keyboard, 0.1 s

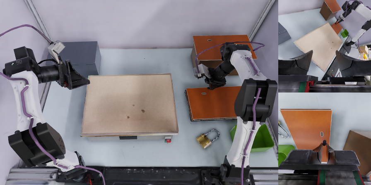R 338 846 570, -39 92 -1, -7 -2 100, 12. L -231 636 476, 80 36 48, 60 -48 -64, 86. Camera 937, -1 84 54, 100 2 0

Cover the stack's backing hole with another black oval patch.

R> x12
